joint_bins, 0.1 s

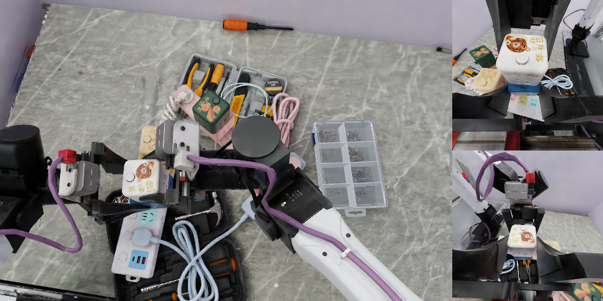R joints 44 103 76 16 -54 -10, 262 135 261, -15 98 -11, 99 16 1, 58. L joints 3 70 39 -14 77 43, 257 159 185, 21 -96 -16, -97 -22 3, 60. Camera 157 -3 787, 30 5 -95, 15 -99 0

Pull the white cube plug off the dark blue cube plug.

128 127 129 127 128 127 127 128 128 128 128 128 128 128
